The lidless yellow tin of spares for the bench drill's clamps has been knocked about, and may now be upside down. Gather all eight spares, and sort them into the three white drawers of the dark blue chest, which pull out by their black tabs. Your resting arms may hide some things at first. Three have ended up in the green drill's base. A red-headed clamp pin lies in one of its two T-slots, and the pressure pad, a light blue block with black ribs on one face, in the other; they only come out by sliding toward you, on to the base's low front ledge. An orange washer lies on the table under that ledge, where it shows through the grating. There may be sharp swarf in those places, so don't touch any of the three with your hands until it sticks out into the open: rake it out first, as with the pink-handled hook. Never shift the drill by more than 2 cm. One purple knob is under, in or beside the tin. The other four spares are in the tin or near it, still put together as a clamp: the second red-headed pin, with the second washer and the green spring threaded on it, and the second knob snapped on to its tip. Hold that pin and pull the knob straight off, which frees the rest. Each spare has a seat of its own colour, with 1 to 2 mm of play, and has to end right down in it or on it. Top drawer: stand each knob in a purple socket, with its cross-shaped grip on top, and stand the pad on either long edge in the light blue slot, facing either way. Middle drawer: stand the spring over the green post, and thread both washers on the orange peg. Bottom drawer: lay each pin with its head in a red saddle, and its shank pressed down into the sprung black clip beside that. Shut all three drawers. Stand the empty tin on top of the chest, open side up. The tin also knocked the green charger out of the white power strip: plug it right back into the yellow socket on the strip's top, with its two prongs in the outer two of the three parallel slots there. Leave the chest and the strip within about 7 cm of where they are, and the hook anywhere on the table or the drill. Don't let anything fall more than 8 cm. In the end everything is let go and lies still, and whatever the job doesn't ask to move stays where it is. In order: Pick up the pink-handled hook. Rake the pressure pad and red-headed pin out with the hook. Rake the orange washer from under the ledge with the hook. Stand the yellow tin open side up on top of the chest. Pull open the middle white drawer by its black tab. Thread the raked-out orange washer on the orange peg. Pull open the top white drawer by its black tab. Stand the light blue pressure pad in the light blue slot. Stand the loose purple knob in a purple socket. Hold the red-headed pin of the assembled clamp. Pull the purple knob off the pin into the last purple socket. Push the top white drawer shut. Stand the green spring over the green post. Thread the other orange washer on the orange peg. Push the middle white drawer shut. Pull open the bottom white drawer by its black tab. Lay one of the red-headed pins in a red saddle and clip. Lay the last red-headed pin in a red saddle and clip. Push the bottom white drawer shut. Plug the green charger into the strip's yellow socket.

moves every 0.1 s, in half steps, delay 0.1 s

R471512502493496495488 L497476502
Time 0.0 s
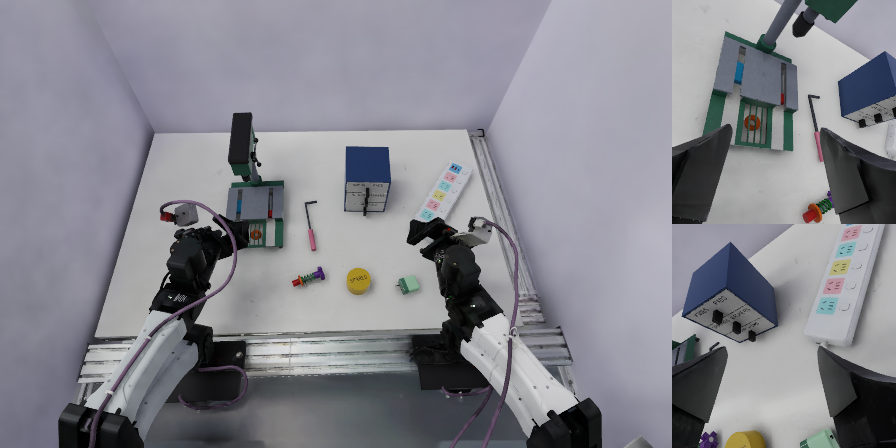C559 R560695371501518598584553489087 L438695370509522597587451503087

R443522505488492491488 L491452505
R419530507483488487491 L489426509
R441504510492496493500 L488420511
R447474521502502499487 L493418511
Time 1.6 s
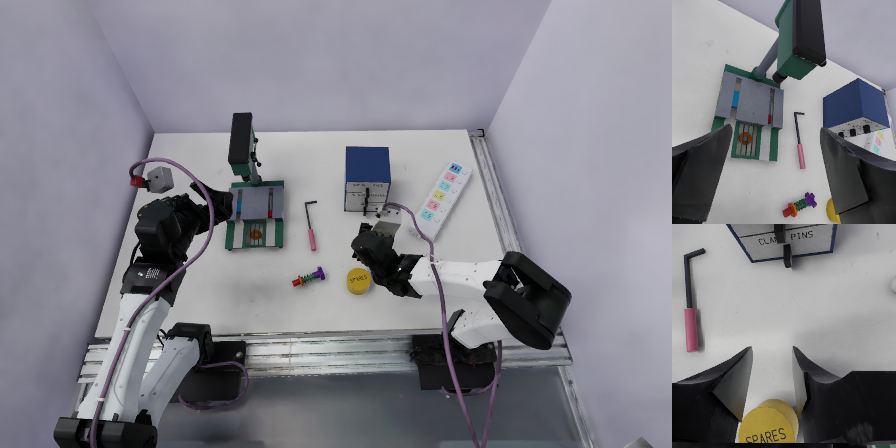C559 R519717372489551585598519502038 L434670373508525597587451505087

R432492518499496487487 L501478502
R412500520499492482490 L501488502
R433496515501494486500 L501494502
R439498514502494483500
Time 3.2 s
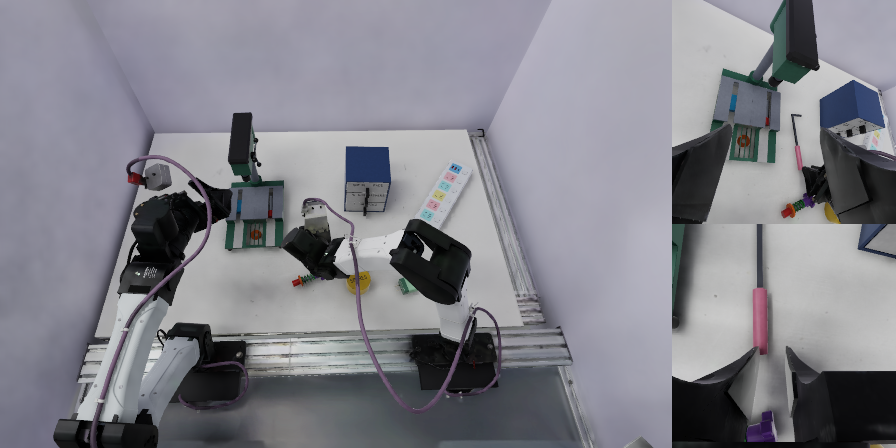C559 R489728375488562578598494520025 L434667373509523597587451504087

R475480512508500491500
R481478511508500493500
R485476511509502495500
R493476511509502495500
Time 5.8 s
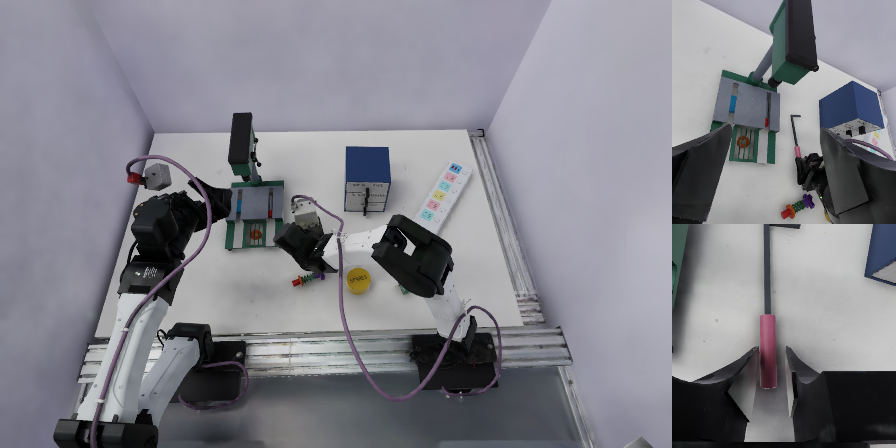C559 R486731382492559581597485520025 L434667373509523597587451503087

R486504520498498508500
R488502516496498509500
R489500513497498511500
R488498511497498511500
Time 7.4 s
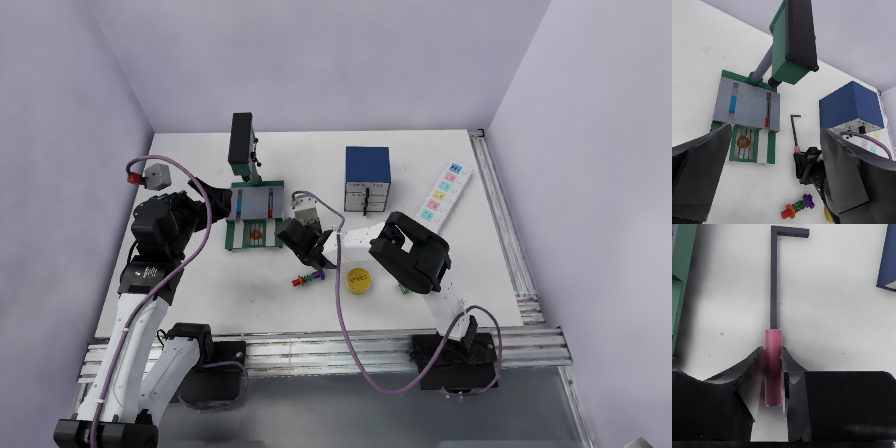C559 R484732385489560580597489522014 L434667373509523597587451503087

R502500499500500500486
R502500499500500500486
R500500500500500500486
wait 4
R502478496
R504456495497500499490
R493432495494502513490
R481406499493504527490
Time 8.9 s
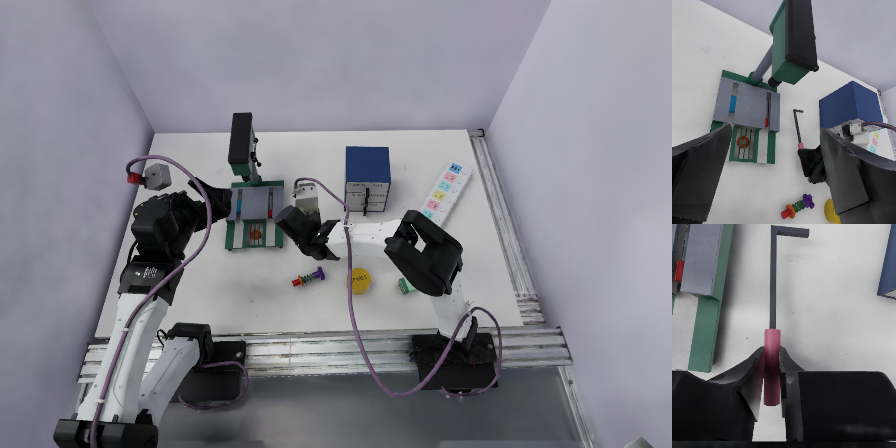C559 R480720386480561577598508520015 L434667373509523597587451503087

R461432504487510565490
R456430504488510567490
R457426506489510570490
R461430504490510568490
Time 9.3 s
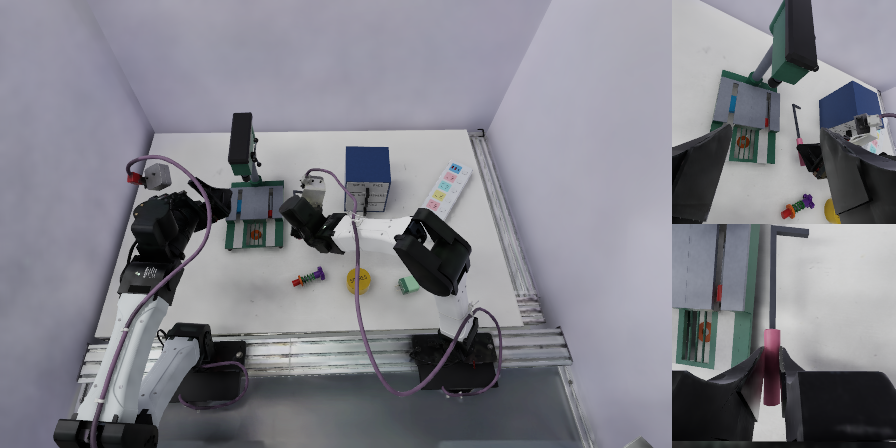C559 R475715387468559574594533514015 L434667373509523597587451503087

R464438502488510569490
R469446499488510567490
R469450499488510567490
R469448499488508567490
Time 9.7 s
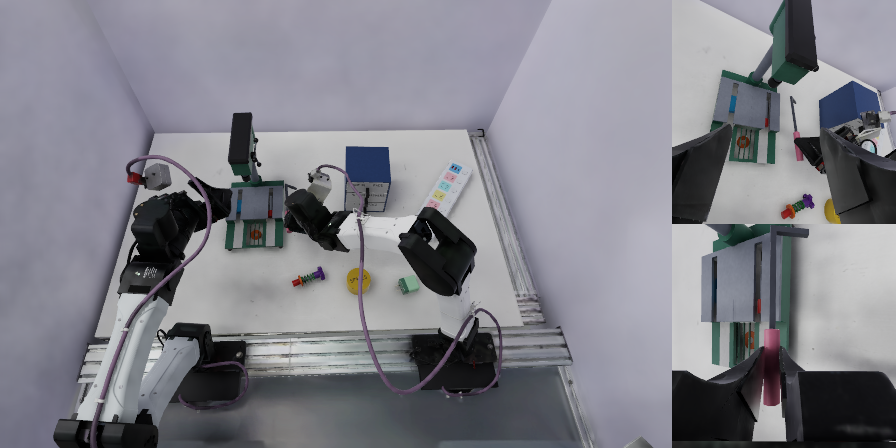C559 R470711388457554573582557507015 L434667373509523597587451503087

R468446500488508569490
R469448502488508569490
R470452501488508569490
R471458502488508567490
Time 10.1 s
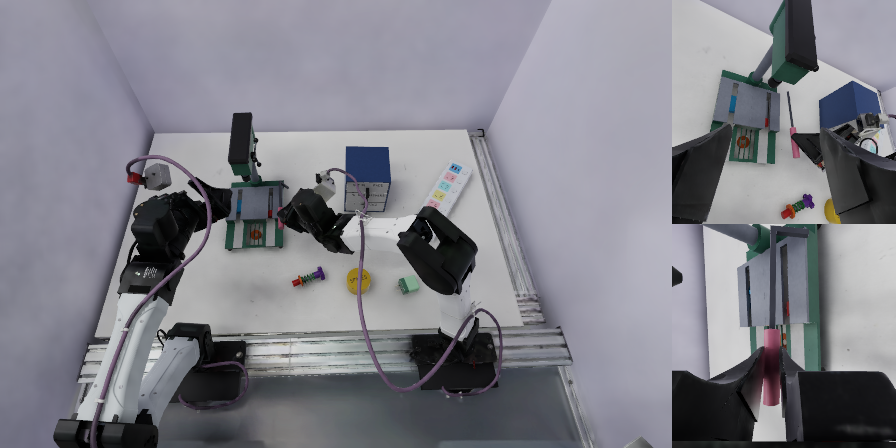C559 R465706389447544572564577500015 L434667373509522597587451503087

R471470502488508567490
R471482502487508565490
R474504499485506559490
R477510497485504555490
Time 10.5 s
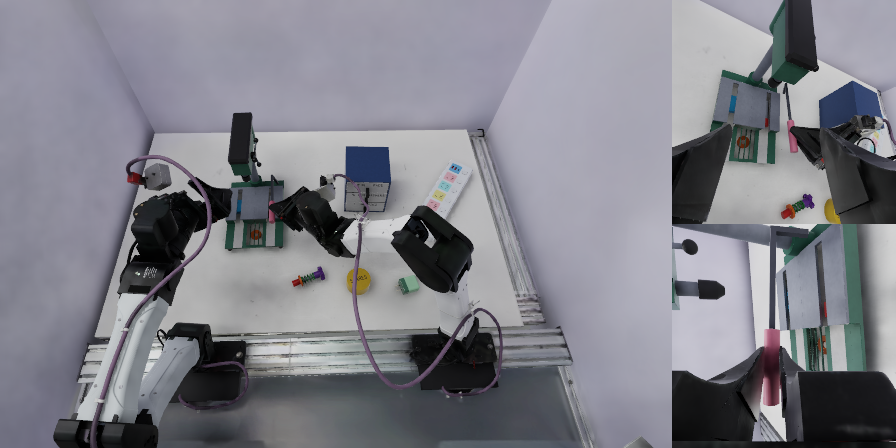C559 R460704390440532573540591494015 L434667373509522597587451503087

R483504494488502544490
R487500494491502537490
R491498492493502532490
R492504491493502527490
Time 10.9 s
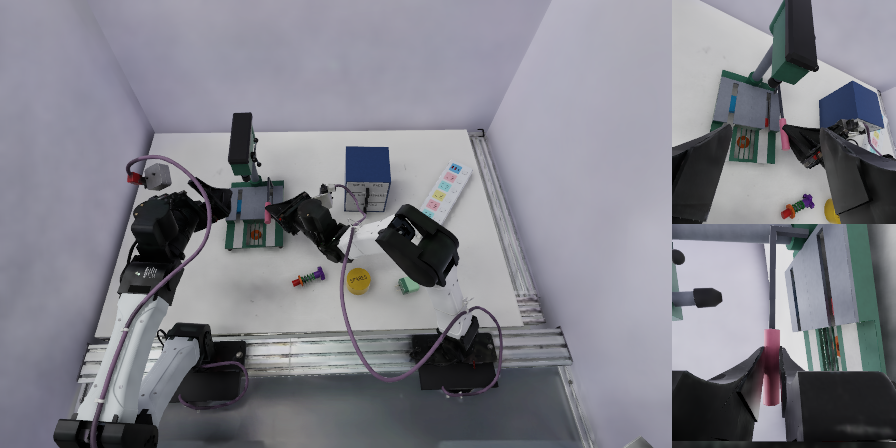C559 R458705391437525574525596489015 L434667373509522597587451503087

R493514488492500523490
R494520485491500521490
R497516486492500518490
R498510485495498515490
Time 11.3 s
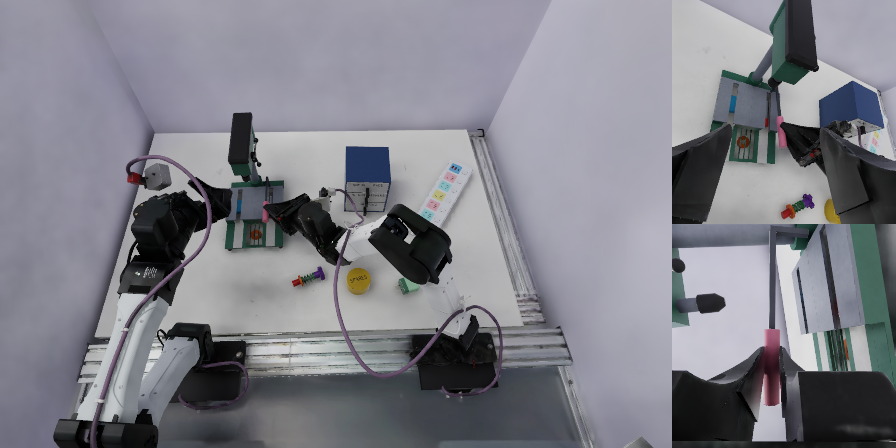C559 R457707392436521574517598486015 L434667373509522597587451503087

R501504486497498511490
R503502485498498508490
R503504485497498506490
R504510484496498505490
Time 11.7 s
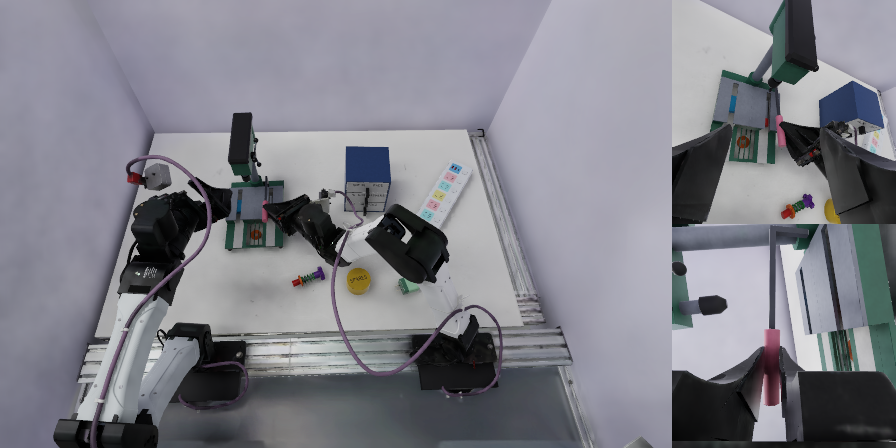C559 R457706392436519575513598486015 L434667373509522597587451503087

R504510486
R501504490
R496498493
R495496496
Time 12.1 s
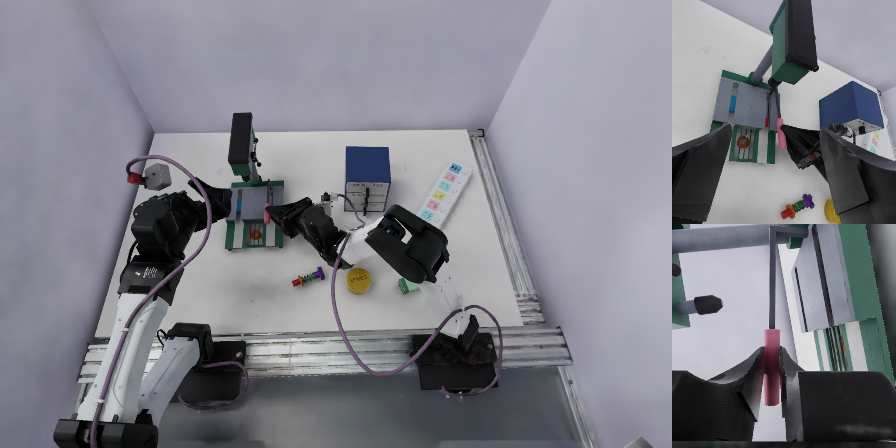C559 R458708392436519574512598484015 L434667373509522597587451503087

R495498496
R498500497
hold
hold
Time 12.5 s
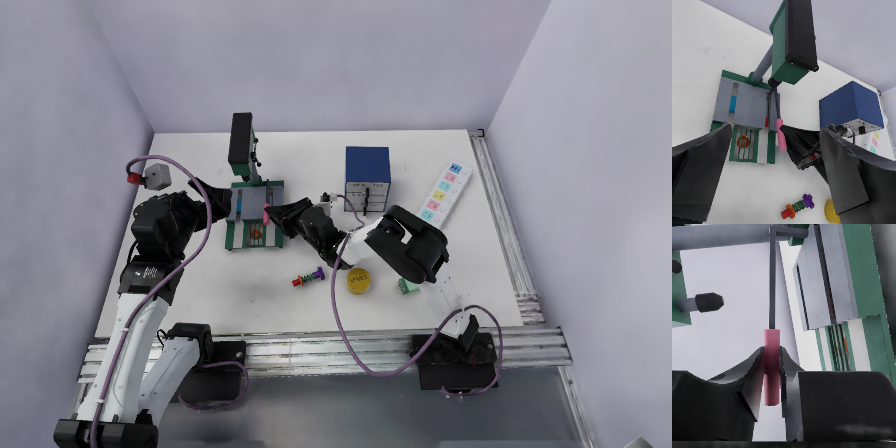C559 R457708391436519574511598484015 L434667373509522597587451503087

hold
R501502497502498499490
R502504496503496501490
R502514496
R503522498
R504528502
R504528502
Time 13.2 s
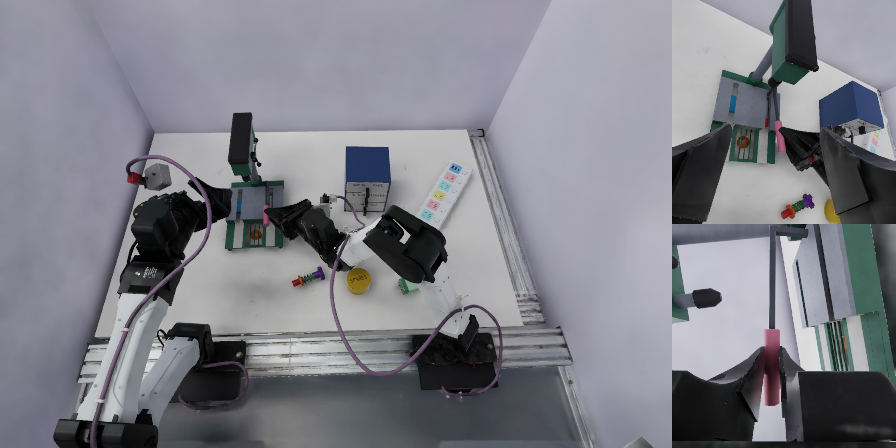C559 R457710390434518573511598485015 L434667373509522597587451503087

R505524504
R505526504500500496490
R505530504
R506534503498500492490
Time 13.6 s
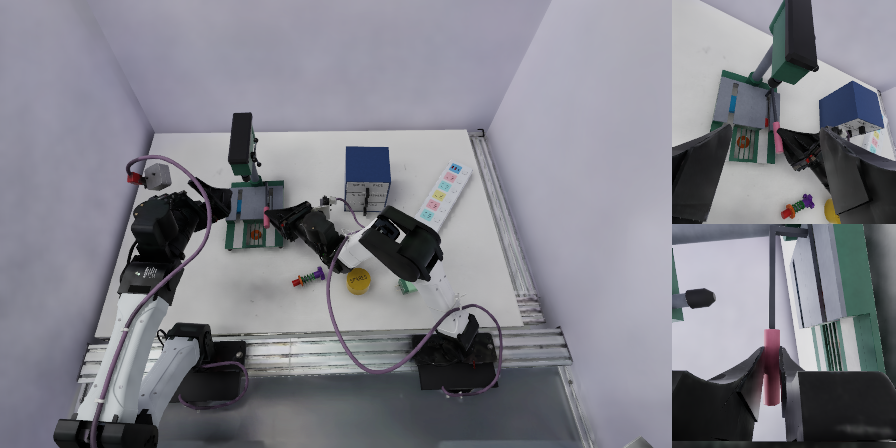C559 R457711390434516573509599486015 L434667373509522597587451503087

R506532503498500492490
R506532503496500493490
R506532503495500491490
R506532503495500491490
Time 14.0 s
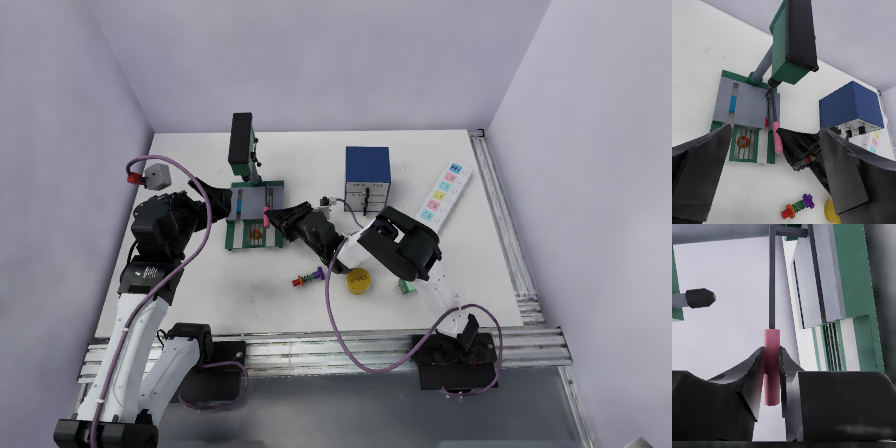C559 R457711390434515573508599487015 L434667373509522597587451503087

R505530501495500491490
R505530501495500491490
R505530501495500491490
R504530500495500491490
R503530498495500491490
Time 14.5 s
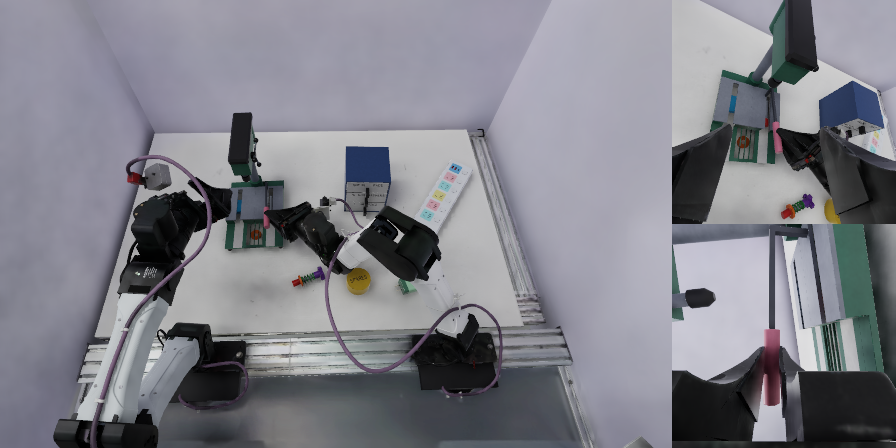C559 R457711390433515573508599487015 L434667373509522597587451503087

R502528496495500491490
R503526498495500491490
R504526500495500491490
R504524500495502491490
R503522498495502491490
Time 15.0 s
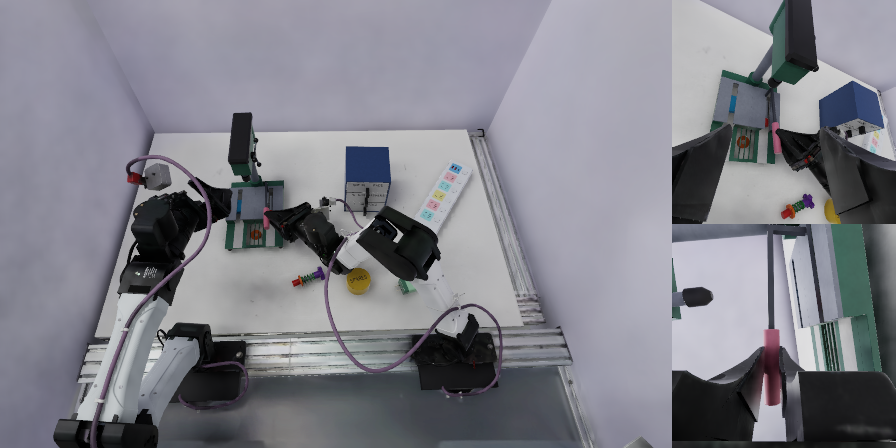C559 R456711390433515573508599487015 L434667373509522597587451503087

R503520498496502493490
R504518500496502493490
R505518501497502495490
R504518500497502495490
R504516500497502495490
R504516500497502495490
R505516501
R505514501
R504510502
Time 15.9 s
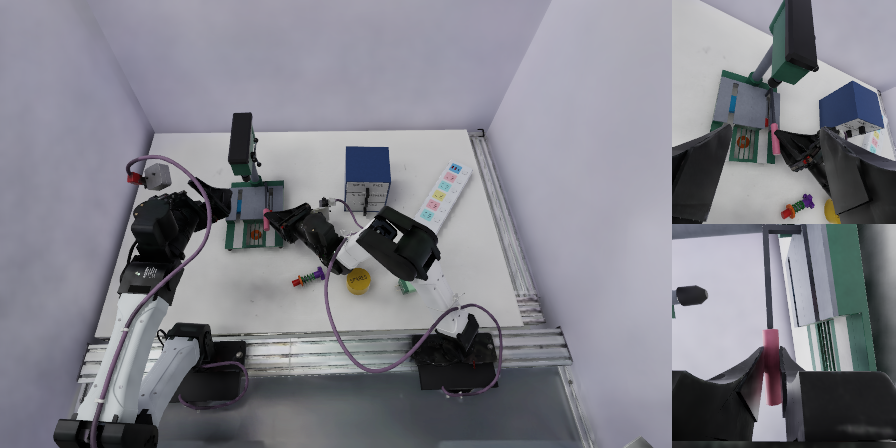C559 R456712389433517572510599487015 L434667373509522597587451503087

R503510501
R504508502
R504506502
R504506502
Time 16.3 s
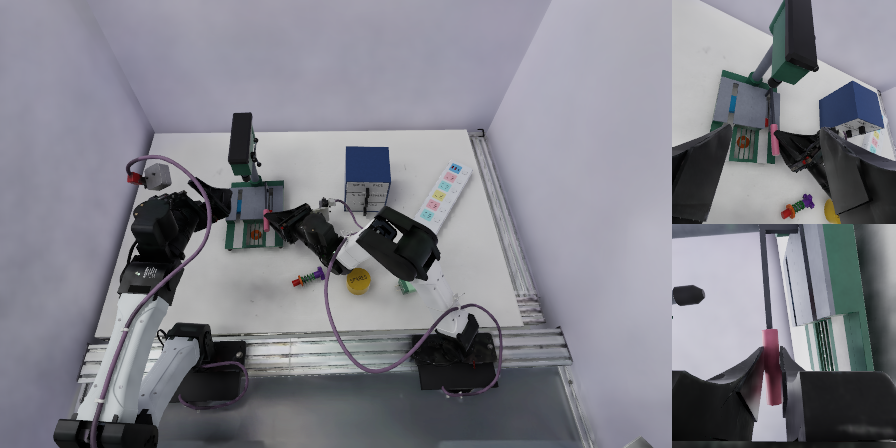C559 R456713389433517572511598486015 L434667373509522597587451503087

R504504502
R504504502
R504504502
R504504502
R504504502
R504504502
R504502502
R504502502
R504502502
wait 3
R503500489
R503500477501502502490
R503500464
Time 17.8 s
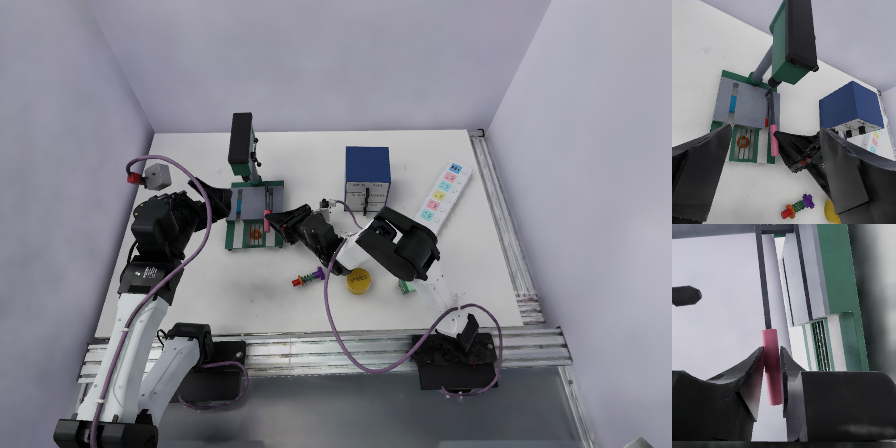C559 R458715389435519573512598485017 L434667373509522597587451503087

R498494455501500506484
R494484448502498508483
R486470439504494511483
R476442438506490519490
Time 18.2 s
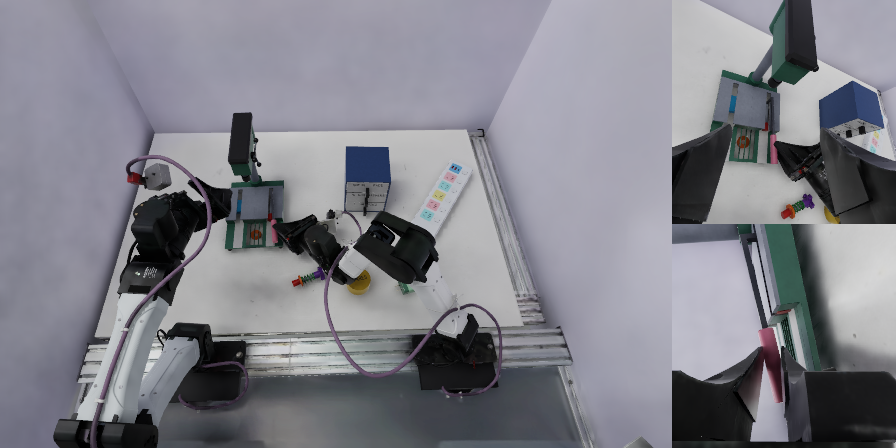C559 R462723384440526576519596482017 L434667373509522597587451503087

R473434432507490521490
R471422436508488526490
R468414440509488527490
R469412449507488528490
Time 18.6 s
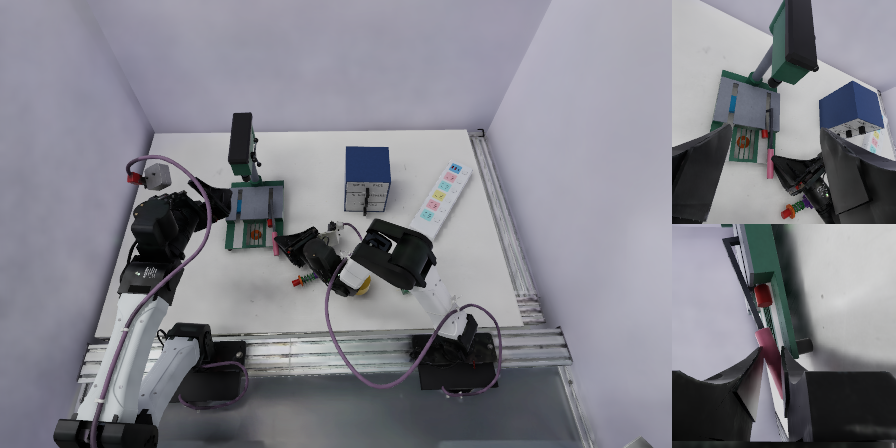C559 R463726376441529576523596482017 L434667373509522597587451503087

R466408464508488530490
R465406467506488531490
R464404470507488533490
R462402466507488533490
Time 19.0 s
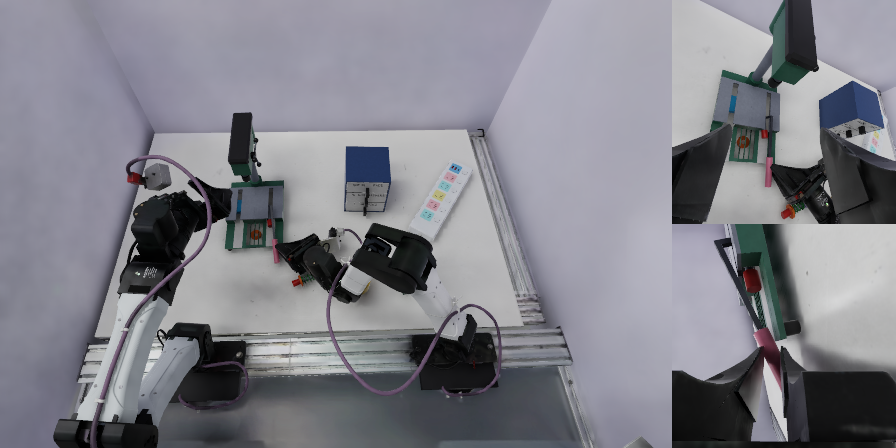C559 R464728373442531575525595481016 L434667373509522597587451503087

R460398465508488534490
R460398465510488534490
R457392469511488535494
R450376478513488543500
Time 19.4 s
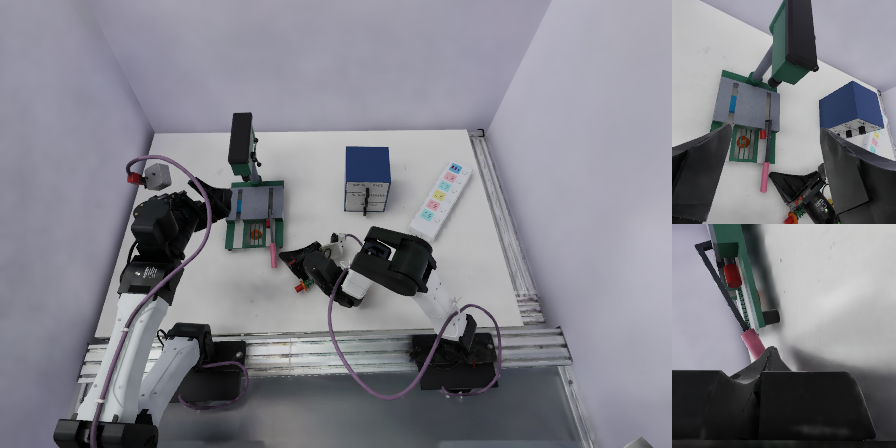C559 R465732369443535574530593479000 L434667373509522597587451503087

R451374482513488543500
R500500500500500500500
hold
R497496499
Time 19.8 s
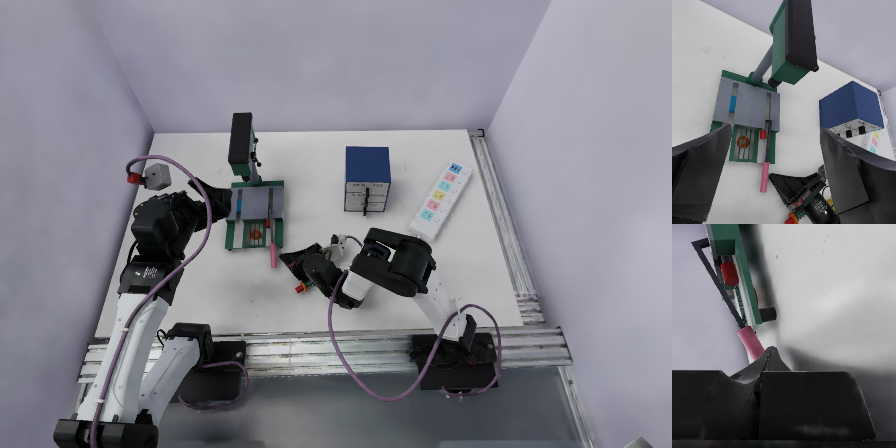C559 R466732369445535575530593479000 L434667373509522597587451503087

R491492492500496504500
R487492489499494505500
R487492489499492505500
R486492487499492505500
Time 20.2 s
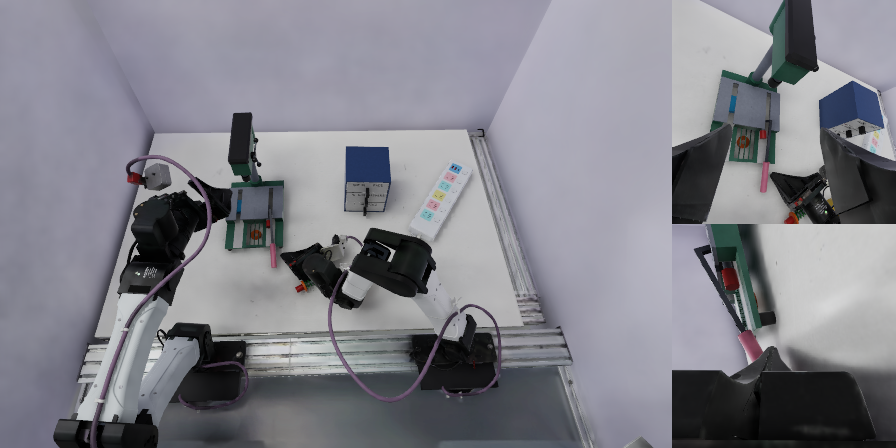C559 R467732369446535576530593479000 L434667373509522597587451503087

R486492487499492505500
R486466487499492505500
R489442488499492505500
R488426486499492505500 L512526493499498507489
R481402490502492512500 L526552485499498514489
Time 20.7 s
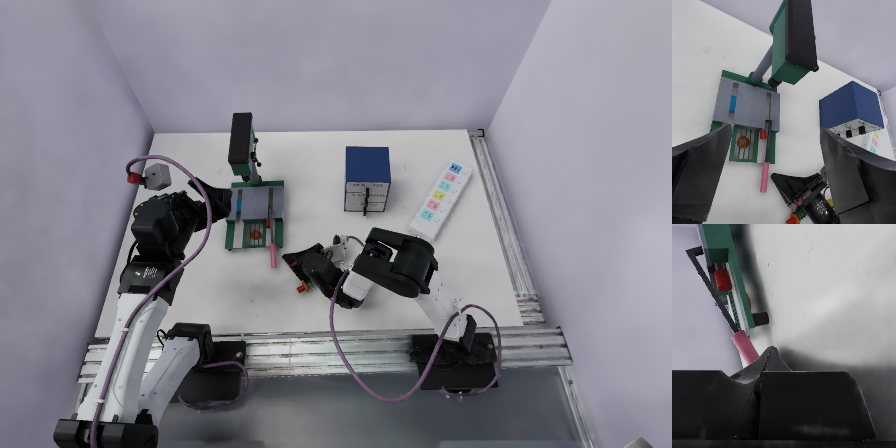C559 R469734368449542575537590475000 L434667373508522597587451504085

R469384495506492519500 L536580479499498519491
R462384498508490526500 L520570486498494517500
R464368505511490531500 L507562492502488520488
R466354508514490536500 L506556494505486520489
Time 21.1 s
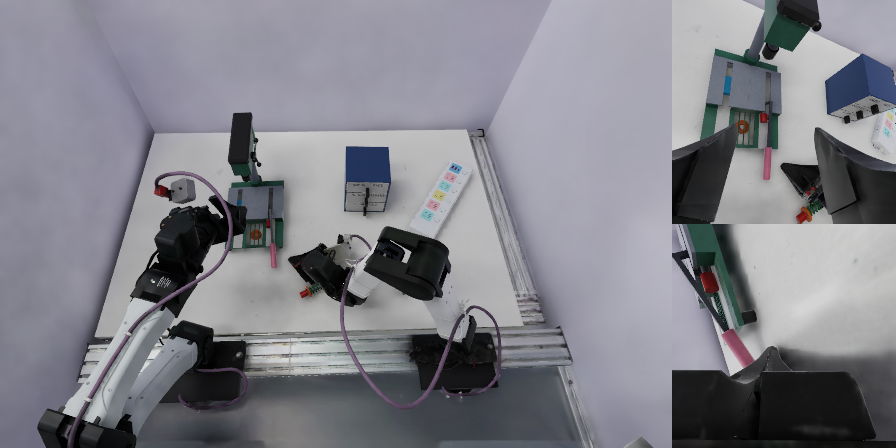C559 R472734367453549574544585471000 L441677369510526596591458502073

R462354510515490538500 L502550496504486516492
R452354513518490543500 L498536497502490512500
R439354514518490547500 L481506504506488506500
R432354514519488549500 L481498506506488503500
